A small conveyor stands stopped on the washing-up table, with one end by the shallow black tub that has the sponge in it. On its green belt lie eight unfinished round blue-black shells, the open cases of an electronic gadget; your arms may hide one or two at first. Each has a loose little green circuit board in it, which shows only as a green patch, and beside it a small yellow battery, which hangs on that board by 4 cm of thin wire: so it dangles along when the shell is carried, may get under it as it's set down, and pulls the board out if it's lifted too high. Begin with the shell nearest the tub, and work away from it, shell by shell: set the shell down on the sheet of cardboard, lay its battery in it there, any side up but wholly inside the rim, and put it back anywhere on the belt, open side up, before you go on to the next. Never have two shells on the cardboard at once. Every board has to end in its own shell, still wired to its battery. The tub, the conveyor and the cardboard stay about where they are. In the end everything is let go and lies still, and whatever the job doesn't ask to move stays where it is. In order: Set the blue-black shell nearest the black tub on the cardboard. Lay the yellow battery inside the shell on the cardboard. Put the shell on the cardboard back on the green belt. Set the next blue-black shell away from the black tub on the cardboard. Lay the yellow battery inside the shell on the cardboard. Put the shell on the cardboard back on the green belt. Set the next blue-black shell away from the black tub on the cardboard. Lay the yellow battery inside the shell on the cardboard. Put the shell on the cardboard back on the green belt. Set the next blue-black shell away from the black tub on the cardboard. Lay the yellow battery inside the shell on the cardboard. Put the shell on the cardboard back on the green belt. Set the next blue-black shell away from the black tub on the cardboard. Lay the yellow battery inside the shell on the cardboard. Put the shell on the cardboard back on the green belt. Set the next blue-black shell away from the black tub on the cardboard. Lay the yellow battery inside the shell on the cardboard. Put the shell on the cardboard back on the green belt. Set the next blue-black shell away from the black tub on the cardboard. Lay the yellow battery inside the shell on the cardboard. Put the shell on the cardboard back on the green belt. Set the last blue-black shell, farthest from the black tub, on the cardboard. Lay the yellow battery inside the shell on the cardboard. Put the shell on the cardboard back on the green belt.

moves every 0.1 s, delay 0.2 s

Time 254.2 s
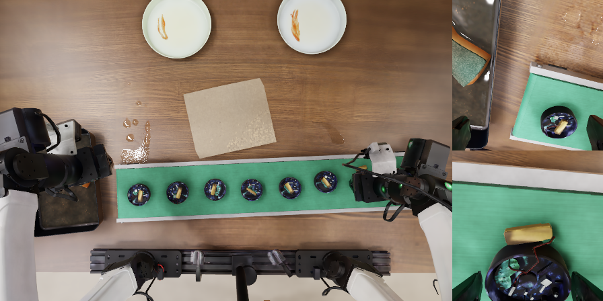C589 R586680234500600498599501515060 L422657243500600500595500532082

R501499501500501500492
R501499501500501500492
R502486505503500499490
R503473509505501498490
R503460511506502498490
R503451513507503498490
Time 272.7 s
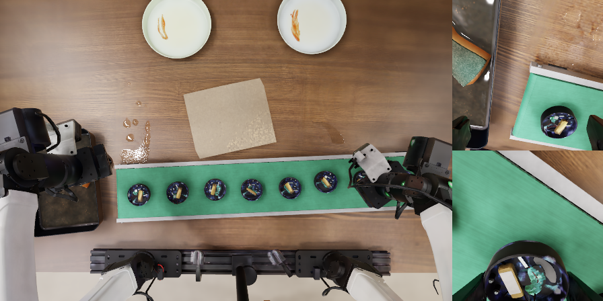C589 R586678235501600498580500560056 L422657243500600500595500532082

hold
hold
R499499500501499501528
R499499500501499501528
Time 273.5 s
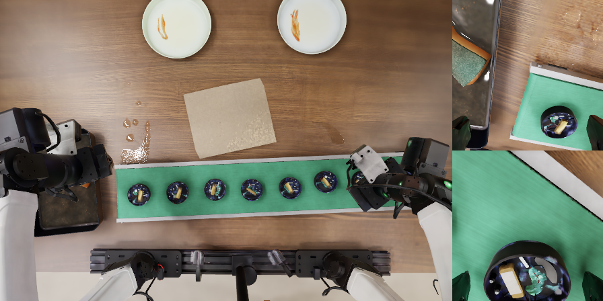C589 R586680234501600497578501562083 L422657243500600500595500532082

R501484505503500499500
R502469509505500498500
R513456510506502498500
R525450512507505497500
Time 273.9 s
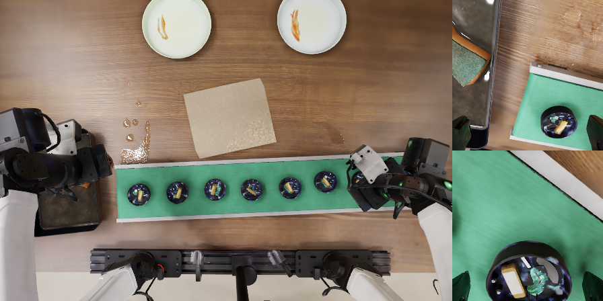C589 R585679234500600497578502562083 L422657243500600500595500532082

R544464510504506498500
R559479509501505499500
R564491509500504499500
R560498507499502499500
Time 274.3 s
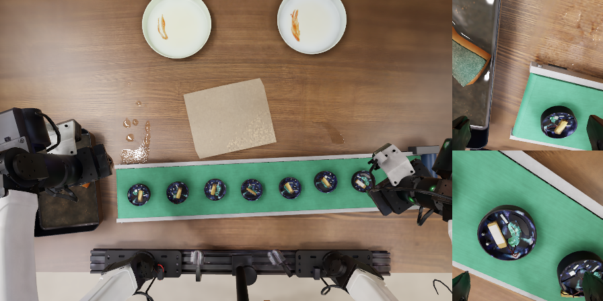C589 R594666235501600501582499557083 L422657243500600499595500532082

R536507505499499500500
R516515504499497500500
R504512503499497500500
R501508499
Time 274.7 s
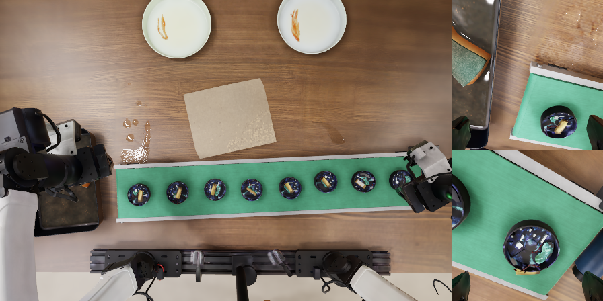C589 R610668236500600499585500553083 L422657243500600499595500532082

R500505498
R500505498
R500505498
R500505498
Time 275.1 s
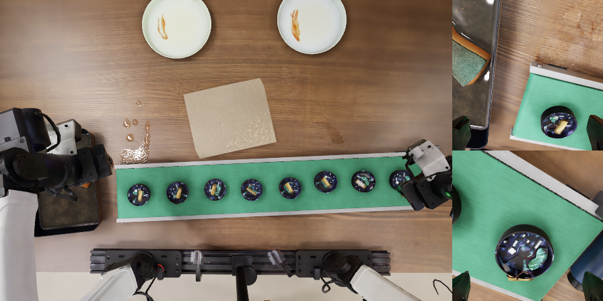C589 R610669237501600500584500555083 L422657243500600499595500532082

R501504499
R501502499
hold
hold
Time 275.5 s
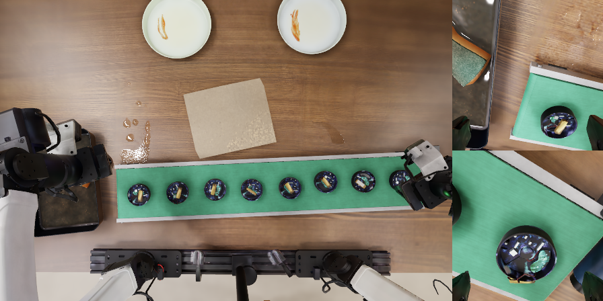C589 R610670237500600498584501555083 L422657243500600499595500532082

hold
R503505498
R504511496500501500500
R505519492499502500500
R505525490
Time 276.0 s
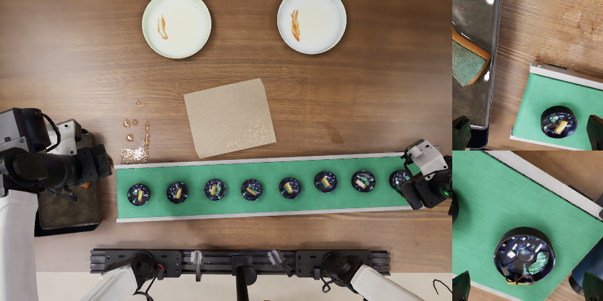C589 R611671237500600499584500555083 L422657243500600499595500532082

R500521494
R495514498498498501500
R496506500
R498502501
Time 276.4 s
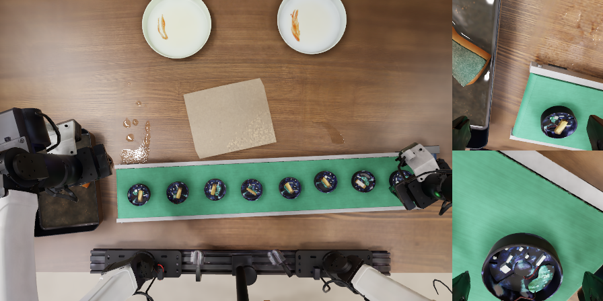C589 R612678235500600499584501554083 L422657243500600499595500532082

R498501500
R498501500
R498501500
R498501501
R498500501
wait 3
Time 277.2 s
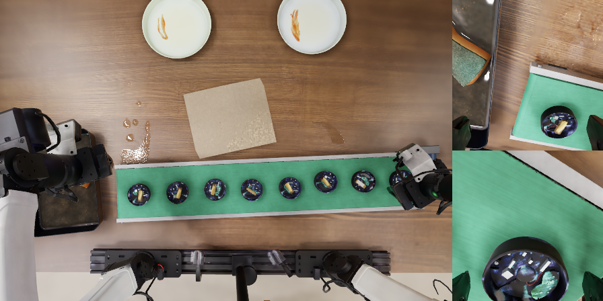C589 R611679235500600498584501554083 L422657243500600499595500532082

hold
hold
R500500500500500500464
R500500500500500500464
R500500500500500500483
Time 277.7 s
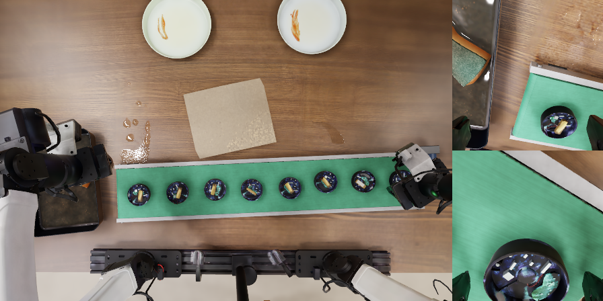C589 R611679235500600498584501555074 L422657243500600499595500532082

R500500500500500500492
R500500500500500500492
R500500500500500500492
R503485503502500498490
R505470507505500496490
R506457508505500496490
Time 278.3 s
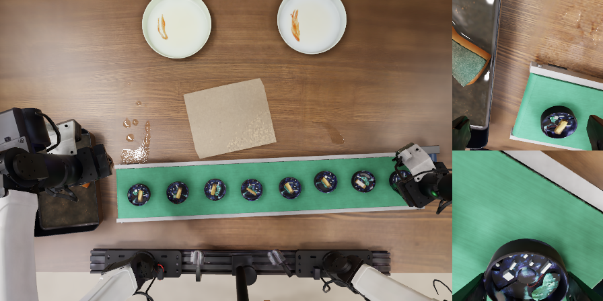C589 R611679235500600498584502555056 L422657243500600499595500532082

R508447511507500495490
R506445512507502495490
R502448510506503495490
R490455514506504496490
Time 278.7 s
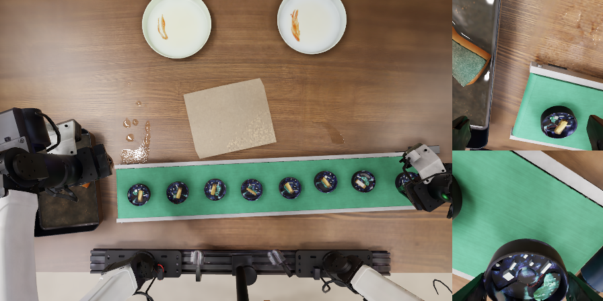C589 R610670235499600497584502555056 L422657243500600499595500532082

R480461517506505496490
R460477519505504498490
R447489519503502499490
R435494526503502499490
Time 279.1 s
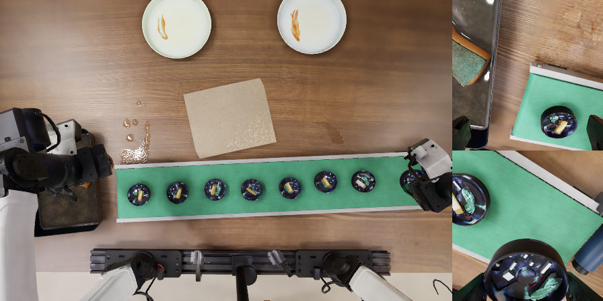C589 R604660237500600498583501556056 L422657243500600499595500532082

R429496531502503500490
R425496531502504500490
R425495531502505501490
R425493531503505501490
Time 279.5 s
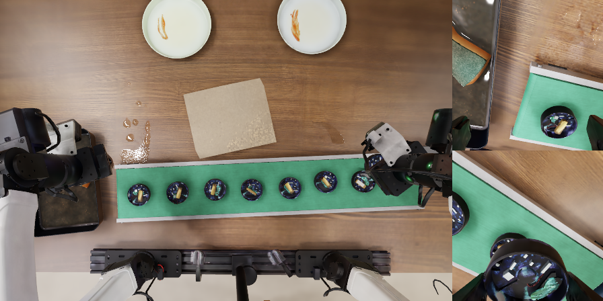C589 R581659246501600498578500563056 L422657243500600499595500532082

R425492530503505501490
R424493531502505501490
R423495532502505501490
R426503533504504501490
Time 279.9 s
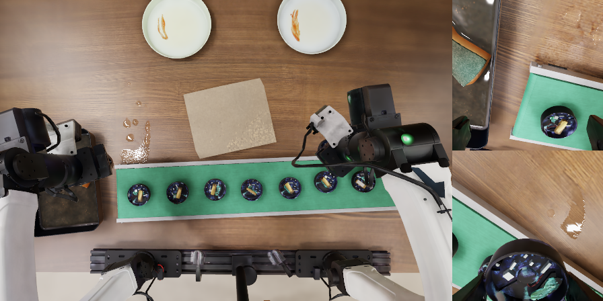C589 R554660255501600498574500567056 L422657243500600499595500532082

R428510534505504502490
R440516530504504502490
R448518529504504502490
R458517527503504502490
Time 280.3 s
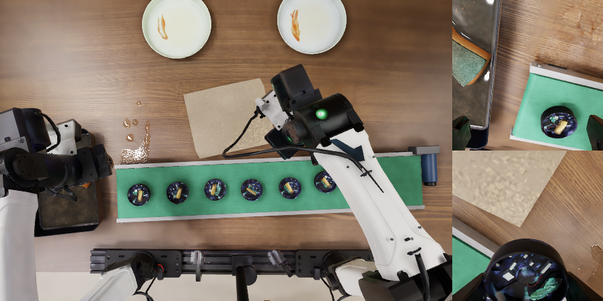C589 R529665264501600498572500570056 L422657243500600499595500532082

R462515528503503502490
R467515527502503502490
R470515526501503501490
R474516523501503501490
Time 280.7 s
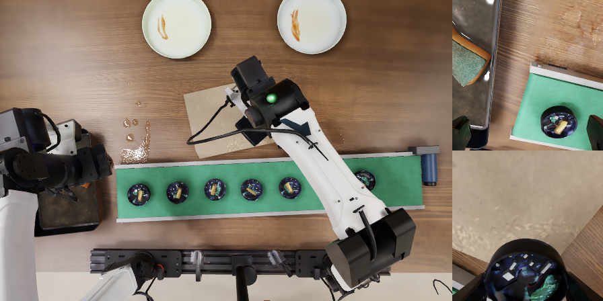C589 R513674272501600498572500570056 L422657243500600499595500532082

R476516521502503501490
R485515513501499501490
R492514507501495501490
R497507505501495501490
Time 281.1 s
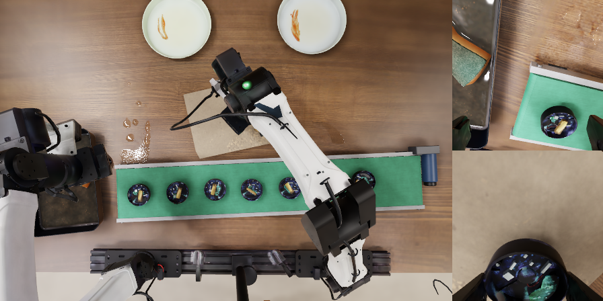C589 R507682276502600497572501569056 L422657243500600499595500532082

R498502504501496501490
R499501502
R499501502
R499501502500499500523
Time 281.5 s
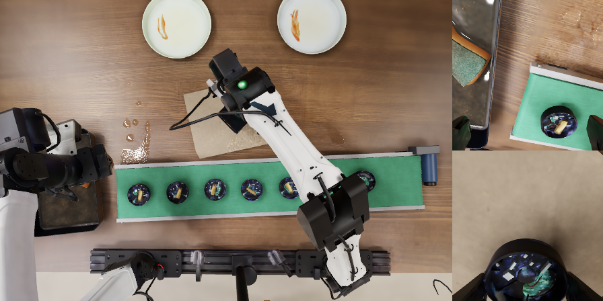C589 R506684277502600498569501572056 L422657243500600499595500532082

R499500502500500501523
R499499502501500501515
R499498502
R499499502
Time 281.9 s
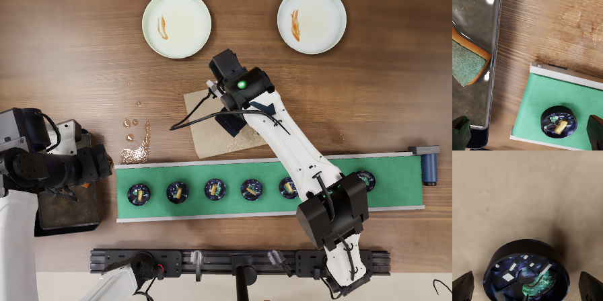C589 R506685277502600497569501573078 L422657243500600499595500532082

R500498502
R498481504502500501500
R497463506504500503500
R503445508506500504500
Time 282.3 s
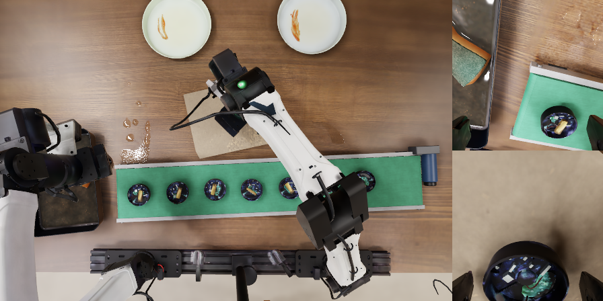C589 R506684277502600498569501573078 L422657243500600499595500532082

R512433507508500505500
R524445496507498504464
R534460489507496504464
R529495482501494500483
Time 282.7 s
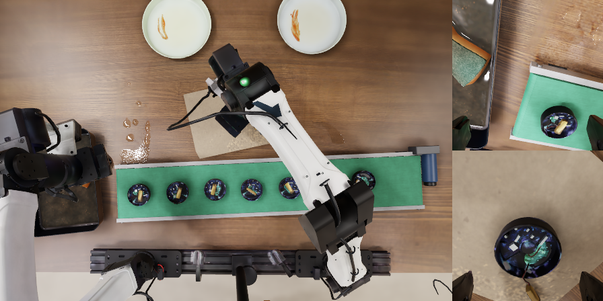C589 R507675276501600498568501574069 L422657243500600499595500532082

R516523480496492497500
R507524486495494497500
R505512491497496498500
R502504496
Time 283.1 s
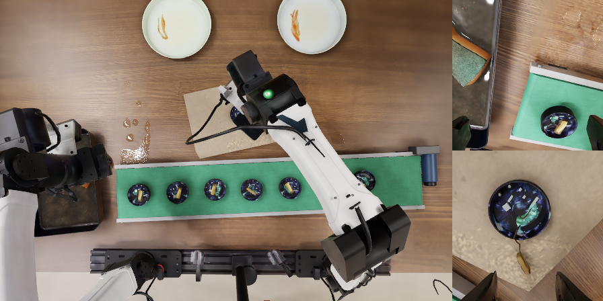C589 R514672272500600500563500577043 L422657243500600499595500532082

R503504496
R503503496
R503503496
R502501498
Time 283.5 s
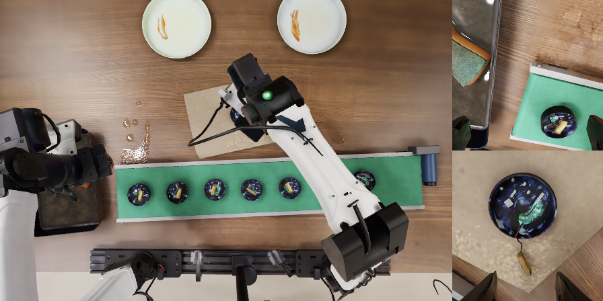C589 R514674272501600499561500579043 L422657243500600499595500532082

hold
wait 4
R508494500503490501490
R516489500505479502490
R517499497505473502495
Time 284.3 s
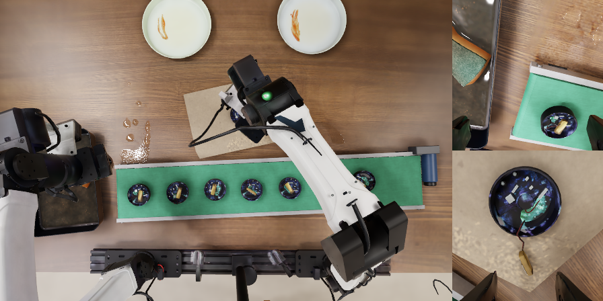C589 R515675271502600498560501580040 L422657243500600499595500532082

R514508500505473503500
R507522495501479500500
R501530490496486497500
R499520494497492498500
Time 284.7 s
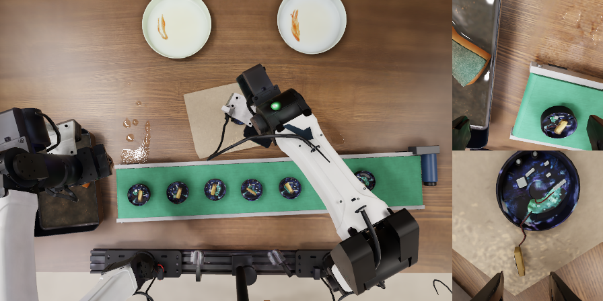C589 R518679269500600502540499592033 L422657243500600499595500532082

R500514497497496498500
R500508497498498499500
R499505498
R499505498
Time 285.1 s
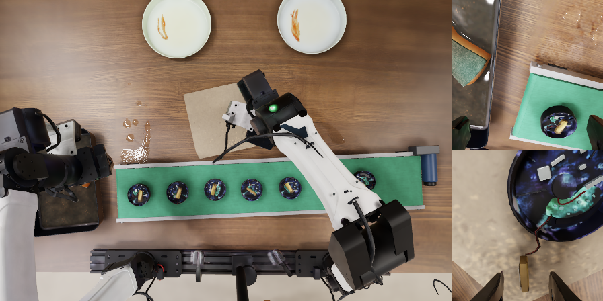C589 R519684268501600500532500595033 L422657243500600499595500532082

R499505498
R499505498
R499504499
R499502499
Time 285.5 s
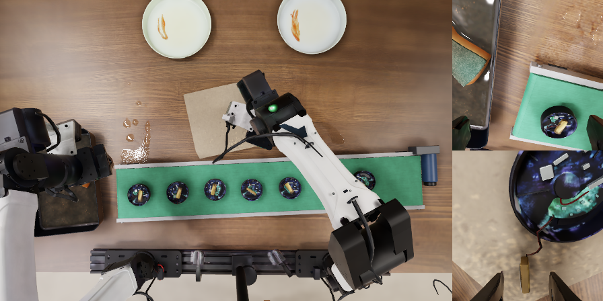C589 R519684267501600499532500595033 L422657243500600499595500532082

hold
hold
hold
R500500500500500500472
R500500500500500500472
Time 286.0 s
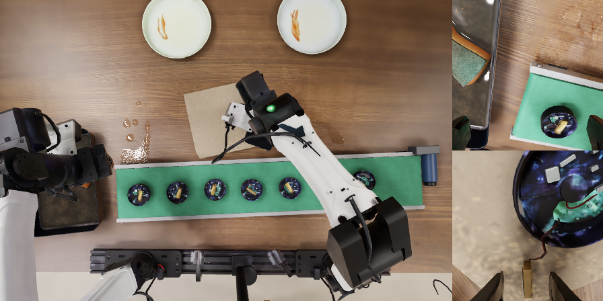C589 R519685267502600499532501595033 L422657243500600499595500532082

R500500500500500500490
hold
hold
hold
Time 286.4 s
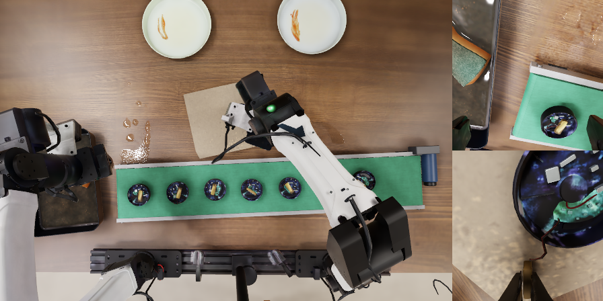C589 R519685267502600499532501595007 L422657243500600499595500532082

R497480505503501502500
R495460509506502503500
R492457512506517504500
R489455516507532505500
R485469518505552503500
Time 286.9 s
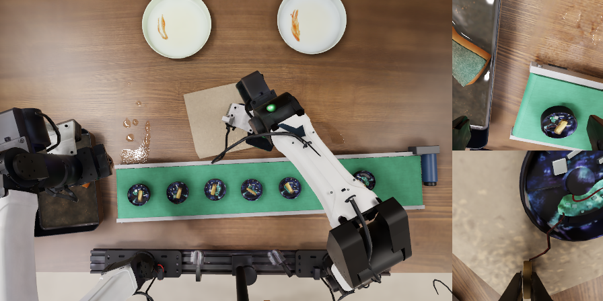C589 R519684266503600497533502594007 L422657243500600499595500532082

R482484518503565501500
R476491521503574501500
R476499519500579501500
R477496519501581502500
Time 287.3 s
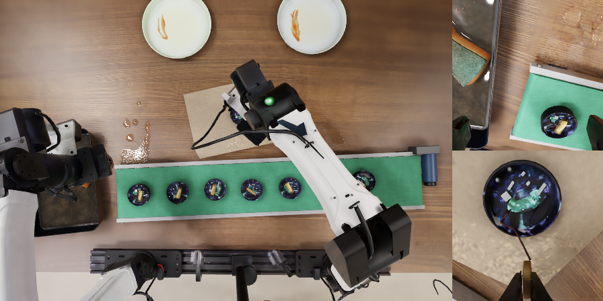C589 R515677271501600499571500571007 L422657243500600499595500532082

R477492522503582502500
R481494519503568502500
R484499516503555502500
R492507508501532501500
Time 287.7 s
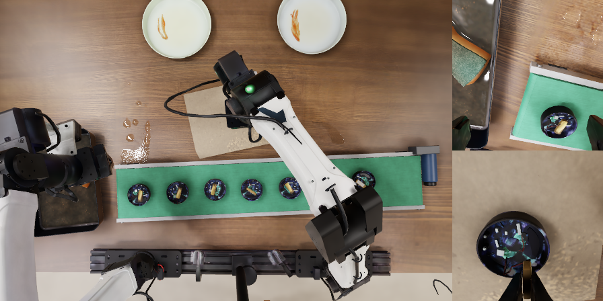C589 R507679276500600498600499496007 L422657243500600499595500532082

R498512503500513500500
R500507501500504500500
R500504500
R501502500
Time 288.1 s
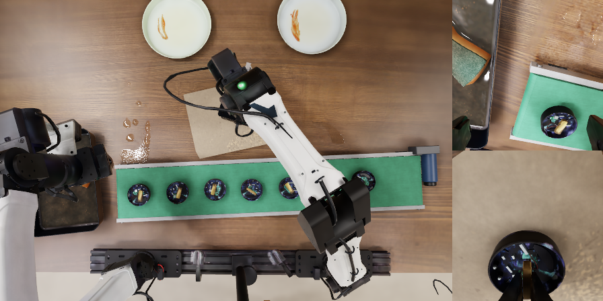C589 R506682277500600498597499474007 L422657243500600499595500532082

hold
hold
hold
R500500500500502500512
R500500500500502500512
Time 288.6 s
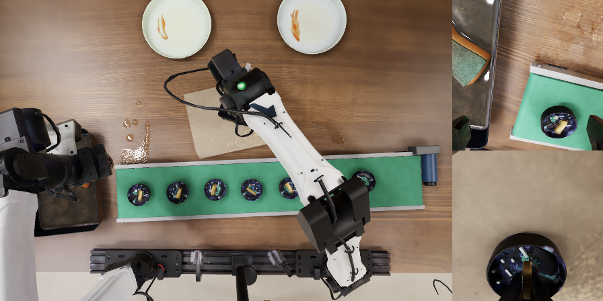C589 R506683277501600498597499474007 L422657243500600499595500532082

R500499500500501500507
hold
hold
hold
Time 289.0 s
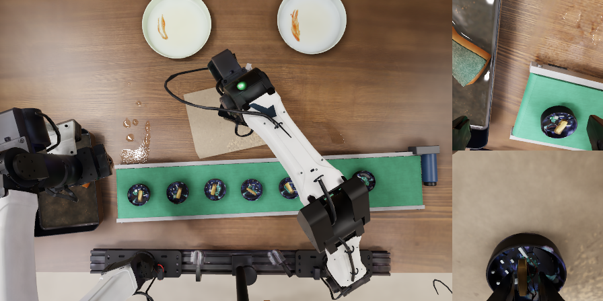C589 R506683277501600498596499473018 L422657243500600499595500532082

R499486503502500501500
R497473505503500502500
R496468507504500503506
R494465509506500504506
R496473507505500503540
R496476506504500503540
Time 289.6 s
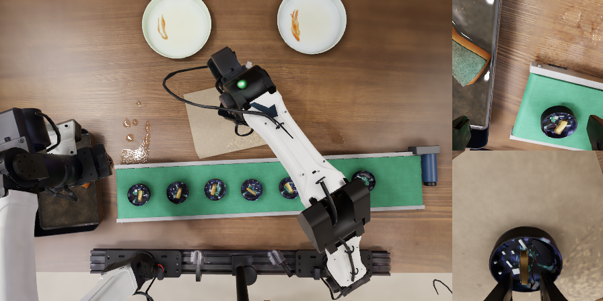C589 R506679277501600497596498472023 L422657243500600499595500532082

R497487505503500502540
R498498503502500501522
R499506502501500501510
R500512501
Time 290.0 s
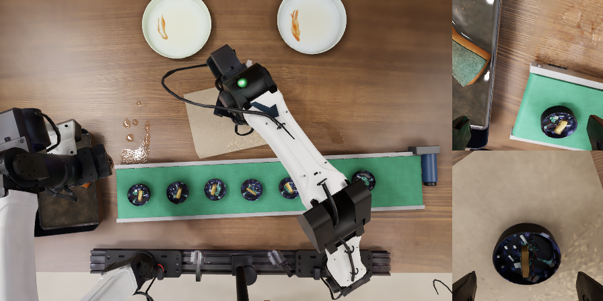C589 R506678277501600497596498472078 L422657243500600499595500532082

R501516498
R502517498
R502513497
R502510498
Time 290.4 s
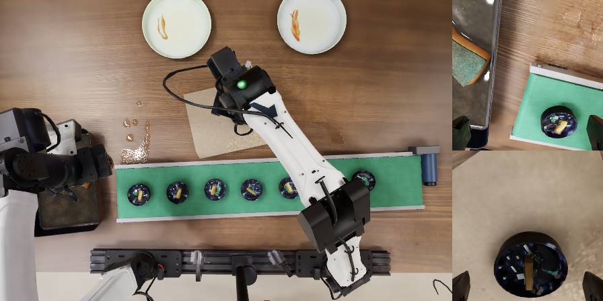C589 R505681278500600499596500472083 L422657243500600499595500532082

R501506498
R501504499
R501503499
R501503499
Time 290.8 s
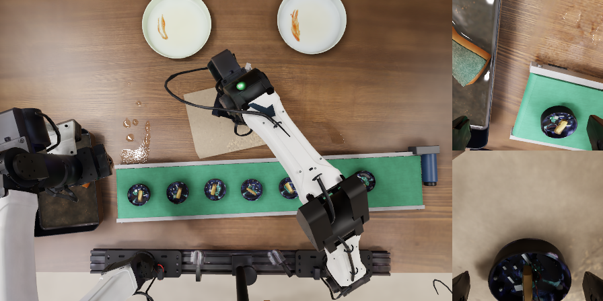C589 R505684277500600498596499472083 L422657243500600499595500532082

R501503499
R501502499
R501502499
hold
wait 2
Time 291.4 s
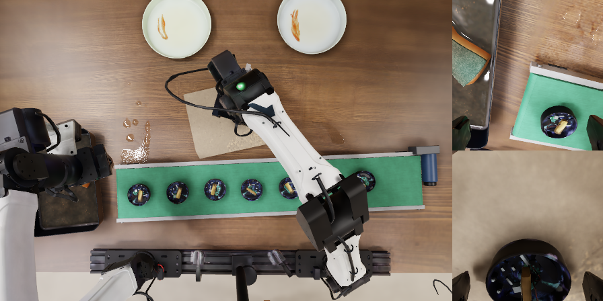C589 R505684277500600498596499472083 L422657243500600499595500532082

R501500500500500500464
R500500500500500500464
R501500500500500500483
R500499500500500500492
R500499500500500500492
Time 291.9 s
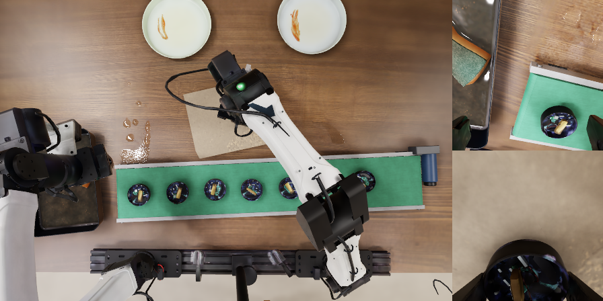C589 R505685277500600498596499472056 L422657243500600499595500532082

R500499501500500500492
R509482502502501501490
R517465504503503502490
R526452498504502502490
R534441496505502503490
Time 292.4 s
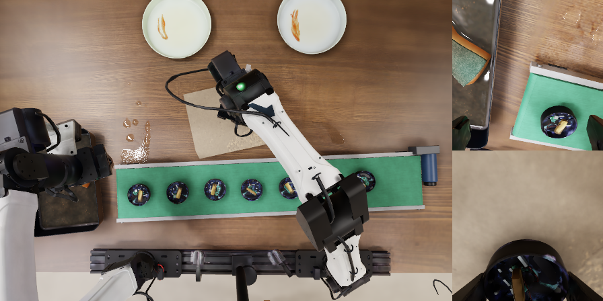C589 R506685276501600497596499472056 L422657243500600499595500532082

R540442493507501503490
R544451491507500503490
R555469484505499502490
R563481480504498501490
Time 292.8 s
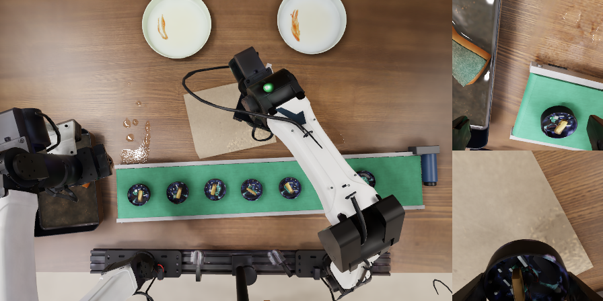C589 R517673273500600498595499469056 L422657243500600499595500532082

R573487474504498501490
R577488472504497500490
R579488470504496500490
R579489471504495500490
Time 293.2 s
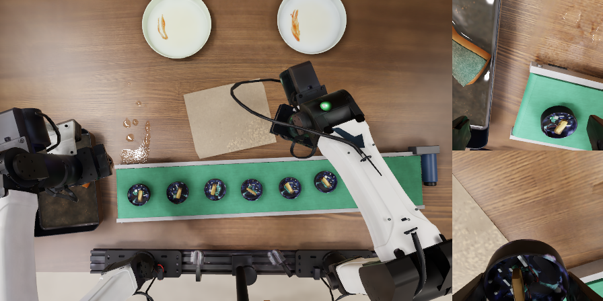C589 R539670265500600498594499467056 L422657243500600499595500532082

R580491470504494500490
R580492470504494499490
R579492469504493499490
R578492470504492499490
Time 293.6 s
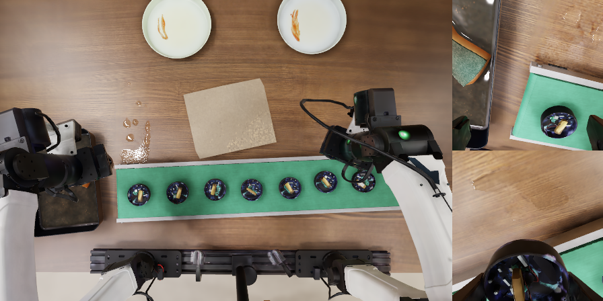C589 R570670252500600498593500463056 L422657243500600499595500532082

R578492472504491498490
R578492474503490498490
R567497478503490498490
R558501483502490498490
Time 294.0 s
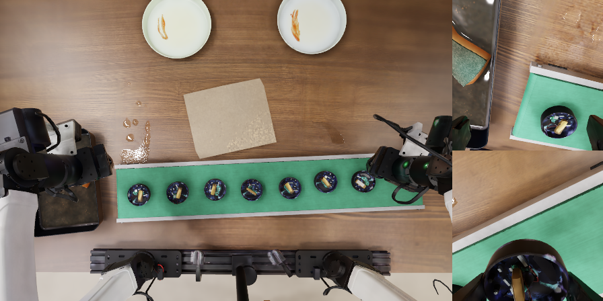C589 R597670241499600498592500462056 L422657243500600499595500532082

R536514489501490499490
R520524491500492500490
R505521496500492500490
R495517496498493501490
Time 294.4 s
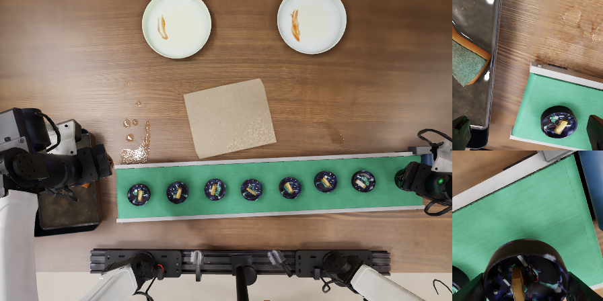C589 R611674236500600499594500466056 L422657243500600499595500532082

R497506500500495500490
hold
hold
hold
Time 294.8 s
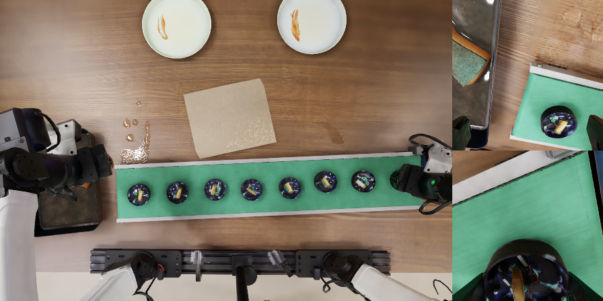C589 R611680235499600498596501470056 L422657243501600499595500532082

hold
hold
hold
R500498501
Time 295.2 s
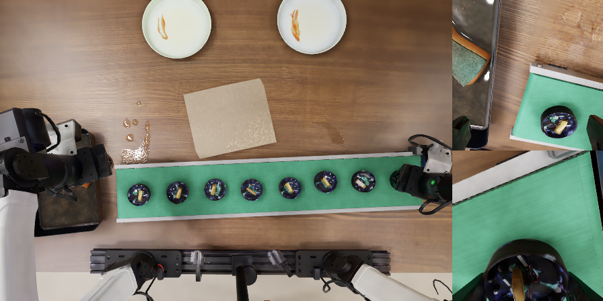C589 R611680235499600498596501471056 L422657243501600499595500532082

R500498501
R500498501
R500498501
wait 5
R500500500500501500528
R500500500500501500528
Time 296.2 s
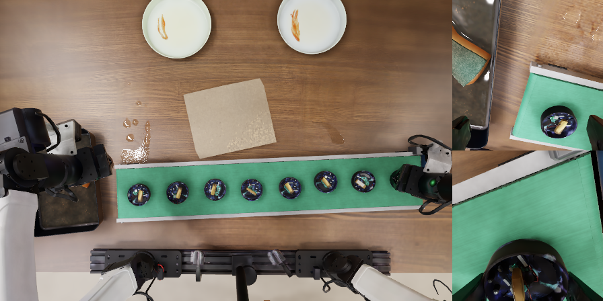C589 R611679235499600498596500472056 L422657243501600499595500532082

R500500500500501500517
hold
hold
hold
